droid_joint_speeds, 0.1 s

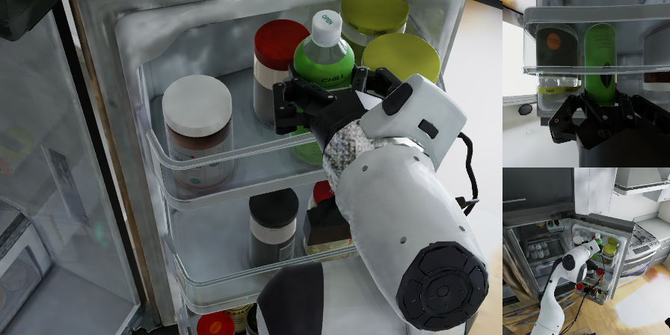R joints -34 -29 -10 -97 -7 139 3, 353 -403 731, 64 -68 -35, 73 68 0, 57. Camera 128 88 1329, 30 -47 -83, -84 -54 0

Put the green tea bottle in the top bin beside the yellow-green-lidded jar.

[0.01, -0.01, -0.01, -0.01, 0.00, 0.00, 0.00, 0.81]
